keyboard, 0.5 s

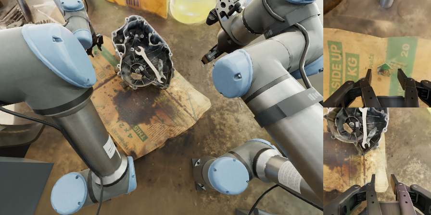R 190 429 374, -18 94 28, 76 -5 65, 33. L -360 676 615, -11 99 13, 64 -3 77, 56. Camera 755, 3 93 37, 100 -3 0

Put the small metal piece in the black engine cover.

R> x1 L> a1 f5 w1 x1
